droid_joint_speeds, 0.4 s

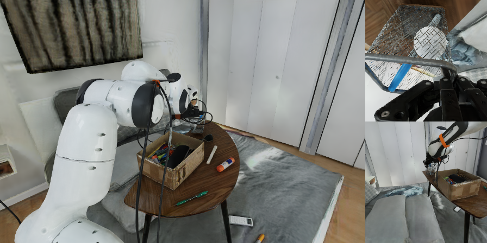R joints 10 27 6 -95 -10 159 -6, 787 221 104, 55 14 -83, -44 89 -14, 5. Camera -52 -343 590, 72 53 -45, 57 -82 -5

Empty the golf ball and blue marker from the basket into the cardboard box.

[-0.11, -0.43, 0.12, -0.14, 0.06, -0.61, -0.52, 1.00]
